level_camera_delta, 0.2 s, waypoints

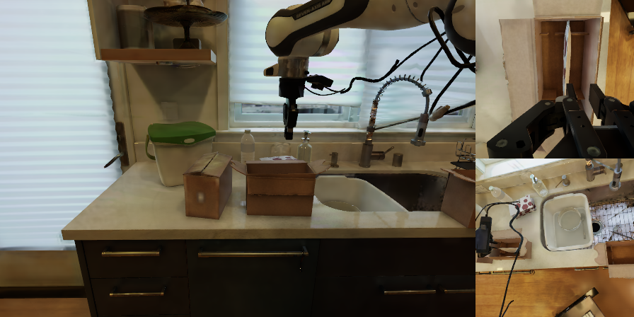R 158 172 783, 1 100 1, -4 1 -100, 23. Camera 434, 0 30 95, 100 0 0

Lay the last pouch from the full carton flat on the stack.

R497556501513498500501
